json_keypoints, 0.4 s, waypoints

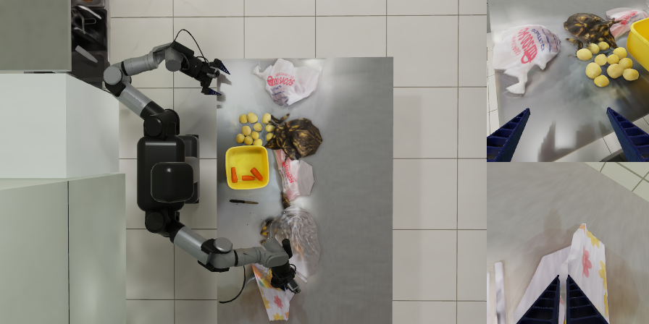R 536 -566 124, 24 -80 -55, -83 -46 32, 10. L 249 412 160, 76 -33 -56, -38 -93 2, 103. Camera 368 70 1993, -2 -1 -100, 100 0 -2
{"right": {"points": [508.0, -469.1, 189.7, 548.6, -558.7, 119.4, 524.1, -572.4, 129.0]}, "left": {"points": [157.4, 451.4, 226.9, 225.7, 355.3, 161.3, 272.5, 469.4, 158.9]}}

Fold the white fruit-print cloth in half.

{"right": {"points": [521.9, -464.2, 174.4, 559.2, -556.4, 106.5, 542.8, -565.7, 113.1]}}
